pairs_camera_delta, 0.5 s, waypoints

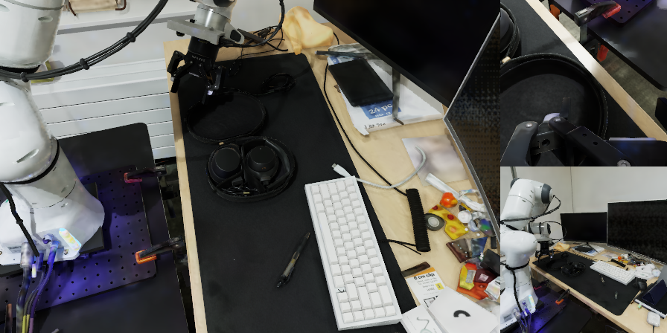R -159 -175 1030, -33 92 19, -89 -37 26, 88. Camera 774, 0 -61 -80

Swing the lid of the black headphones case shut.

position x=+8 y=-2 z=-3 rotation rx=-1.0 ry=-0.3 rz=-1.2
